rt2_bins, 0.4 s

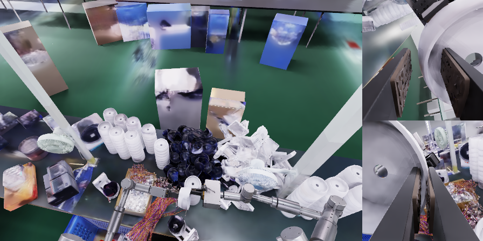R 333 -48 393, 17 98 -3, 95 -17 -27, 4. L 313 0 366, -24 -97 0, -36 9 93, 27. Camera -66 -12 1433, 66 0 -75, -2 -100 -2

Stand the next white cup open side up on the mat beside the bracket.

0 124 107 126 123 131 126 255 134 147 128 129 130 130 172
